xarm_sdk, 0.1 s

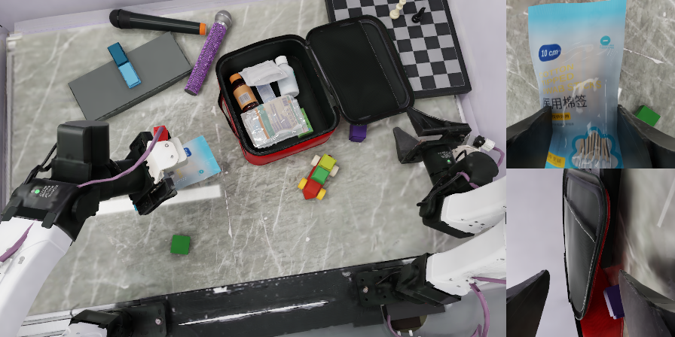R 349 -388 63, 96 -4 -27, -27 4 -96, 74. L 281 148 146, 19 -65 -74, -95 -32 4, 62. Camera 146 -5 767, 20 -2 -98, -14 -99 -1
right.set_servo_cartesian([348.6, -387.8, 63.1, -105.9, 1.7, -92.7])
right.set_gripper_position(742)
left.set_servo_cartesian([281.2, 147.6, 145.7, 176.9, -42.3, -69.1])
left.set_gripper_position(622)

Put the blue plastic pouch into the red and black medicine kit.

right.set_gripper_position(750)
left.set_servo_cartesian([306.0, 115.0, 156.2, 179.2, -43.6, -70.1])
left.set_gripper_position(570)
